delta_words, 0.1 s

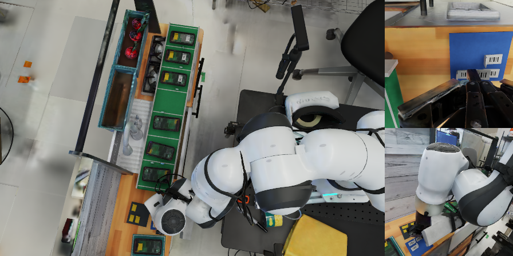R -124 1245 -39, -19 98 1, -14 -1 -99, 1. Camera 1291, 0 97 25, 100 0 0

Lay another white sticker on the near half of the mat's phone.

R left 3 up 14 near 55 tipaway 1 ccw 2 tipright 2 close 1
